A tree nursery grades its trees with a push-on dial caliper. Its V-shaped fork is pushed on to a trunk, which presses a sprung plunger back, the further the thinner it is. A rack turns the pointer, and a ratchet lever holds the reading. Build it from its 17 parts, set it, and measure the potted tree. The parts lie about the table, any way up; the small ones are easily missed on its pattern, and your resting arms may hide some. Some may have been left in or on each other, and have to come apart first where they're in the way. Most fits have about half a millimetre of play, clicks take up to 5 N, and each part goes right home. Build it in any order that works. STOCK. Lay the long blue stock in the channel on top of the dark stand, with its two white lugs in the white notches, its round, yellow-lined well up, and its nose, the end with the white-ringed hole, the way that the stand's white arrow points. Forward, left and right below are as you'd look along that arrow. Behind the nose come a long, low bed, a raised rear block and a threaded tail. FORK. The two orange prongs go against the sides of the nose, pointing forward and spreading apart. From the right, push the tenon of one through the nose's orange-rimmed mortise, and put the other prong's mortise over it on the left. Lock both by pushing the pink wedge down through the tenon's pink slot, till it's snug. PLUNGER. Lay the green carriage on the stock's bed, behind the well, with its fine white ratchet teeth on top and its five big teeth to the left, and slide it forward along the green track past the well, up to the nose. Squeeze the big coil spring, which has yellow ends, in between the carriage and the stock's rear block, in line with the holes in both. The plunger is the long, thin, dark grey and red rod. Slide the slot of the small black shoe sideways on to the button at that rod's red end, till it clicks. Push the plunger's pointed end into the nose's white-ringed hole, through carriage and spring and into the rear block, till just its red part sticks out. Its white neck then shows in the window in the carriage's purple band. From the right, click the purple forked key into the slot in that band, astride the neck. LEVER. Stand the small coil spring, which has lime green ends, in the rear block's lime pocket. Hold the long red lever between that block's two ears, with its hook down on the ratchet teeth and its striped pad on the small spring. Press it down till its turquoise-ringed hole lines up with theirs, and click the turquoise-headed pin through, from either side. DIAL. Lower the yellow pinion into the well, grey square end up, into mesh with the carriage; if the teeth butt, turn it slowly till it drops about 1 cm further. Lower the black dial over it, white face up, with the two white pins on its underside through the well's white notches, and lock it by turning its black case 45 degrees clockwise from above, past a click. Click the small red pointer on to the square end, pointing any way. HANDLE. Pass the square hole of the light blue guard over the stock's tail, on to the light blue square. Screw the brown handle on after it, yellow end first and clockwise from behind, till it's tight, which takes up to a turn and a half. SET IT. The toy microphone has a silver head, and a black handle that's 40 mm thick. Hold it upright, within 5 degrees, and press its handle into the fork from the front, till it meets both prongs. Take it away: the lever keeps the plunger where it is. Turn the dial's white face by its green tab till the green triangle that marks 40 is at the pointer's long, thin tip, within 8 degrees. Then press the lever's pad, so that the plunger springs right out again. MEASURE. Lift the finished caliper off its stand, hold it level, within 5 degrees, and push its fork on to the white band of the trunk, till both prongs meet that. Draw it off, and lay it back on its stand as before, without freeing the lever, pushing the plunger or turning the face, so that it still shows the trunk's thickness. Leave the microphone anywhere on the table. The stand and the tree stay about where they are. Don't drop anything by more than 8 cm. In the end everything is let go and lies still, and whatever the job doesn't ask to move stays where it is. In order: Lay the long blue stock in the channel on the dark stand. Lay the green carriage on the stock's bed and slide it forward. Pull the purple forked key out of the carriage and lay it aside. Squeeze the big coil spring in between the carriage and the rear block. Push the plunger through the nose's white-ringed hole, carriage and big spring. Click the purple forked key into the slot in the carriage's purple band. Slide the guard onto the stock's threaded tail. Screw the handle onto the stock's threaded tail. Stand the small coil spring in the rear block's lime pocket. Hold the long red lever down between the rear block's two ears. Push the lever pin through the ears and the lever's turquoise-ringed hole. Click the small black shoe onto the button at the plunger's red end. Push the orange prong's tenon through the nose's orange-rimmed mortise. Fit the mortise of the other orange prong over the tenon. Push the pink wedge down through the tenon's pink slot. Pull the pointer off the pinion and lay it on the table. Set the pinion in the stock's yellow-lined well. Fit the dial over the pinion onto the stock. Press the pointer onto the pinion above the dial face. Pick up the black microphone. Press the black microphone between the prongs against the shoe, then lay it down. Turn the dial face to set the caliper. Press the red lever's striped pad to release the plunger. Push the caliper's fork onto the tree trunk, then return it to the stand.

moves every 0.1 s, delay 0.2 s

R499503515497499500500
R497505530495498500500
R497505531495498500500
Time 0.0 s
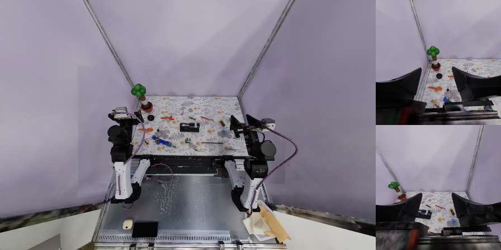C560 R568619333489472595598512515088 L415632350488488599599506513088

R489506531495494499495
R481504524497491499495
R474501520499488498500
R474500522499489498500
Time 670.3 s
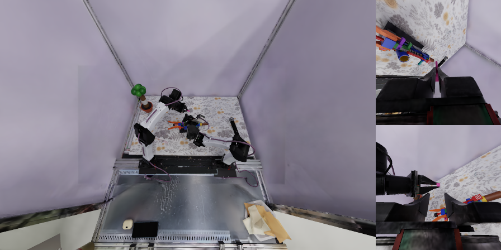C560 R501676373506496600581558498045 L496684390535583543540445573005

L500491489
L500495492
L500501496
L500506499
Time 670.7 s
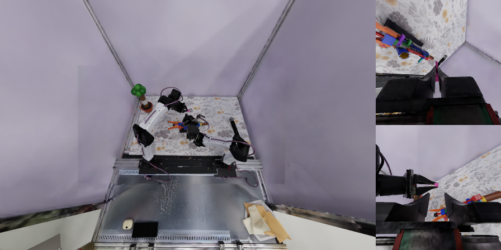C560 R502675373506496600581558498045 L496681387536582544540444572005

L500507500
L500506501
L501506501
L500506501
L500506501
L501505501
L501503501
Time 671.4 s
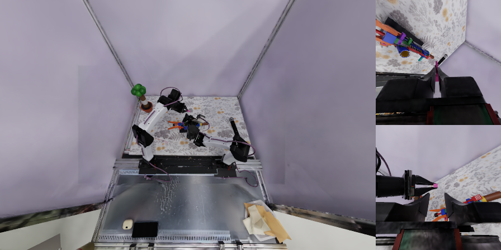C560 R502675373506496600581558498045 L496680386536583543541444572005

L501501502
L501501502
L501501502
L501501502
L501501502
L501501502
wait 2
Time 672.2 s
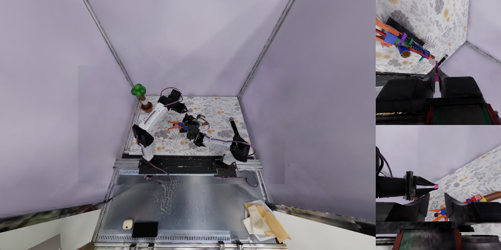C560 R502675373506496600581558498045 L496681386536583542541445573005

L500498501
L500498501
L500498501
R497501506500496501486 L500498501
R494501512501493501486 L500498501
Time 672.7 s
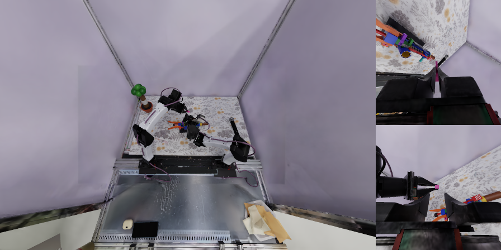C560 R502675373506496600581558498045 L496682386536583542541445573005

R496501516501494501489 L500498501
R497502516501496500500 L500498500
R497503513500497500500
R496503512
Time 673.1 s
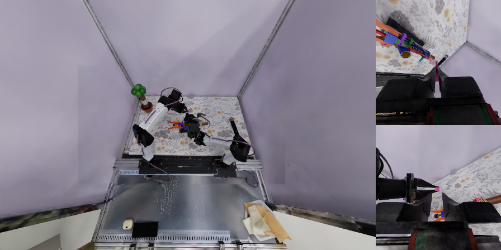C560 R502675376503495600581558501031 L496682387536583542541445573005

R496503512
R496503513500500501500
R495502513
R495500512
